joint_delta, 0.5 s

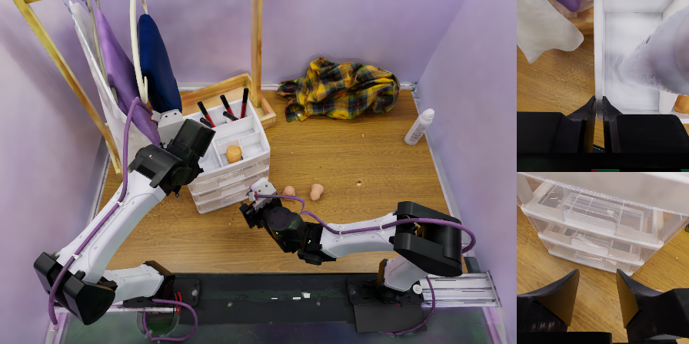R joints 72 91 38 38 37 1, 223 58 139, 81 55 -21, 58 -80 12, 51. L joints -33 70 75 -64 -35 -44, 264 229 242, 66 26 -70, 36 -93 0, 8. Camera -160 45 958, 50 -1 -87, -1 -100 0

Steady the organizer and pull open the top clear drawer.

R539598571640655502501 L501503500497506499492
